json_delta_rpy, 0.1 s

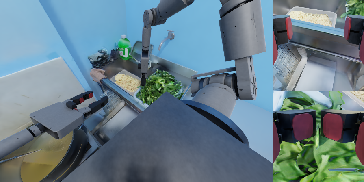R 493 -455 315, -1 -1 -100, 67 -74 0, 2. L 551 -85 388, 35 -84 -42, -92 -38 -1, 106. Base. Head -42 50. Camera 122 -40 856, 48 -44 -76, -67 -74 0

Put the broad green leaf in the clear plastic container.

{"right": {"position": {"x": 2.4, "y": 0.1, "z": 3.4}, "rotation": {"roll": -0.1, "pitch": -0.1, "yaw": 0.0}, "grip": 0.00}}
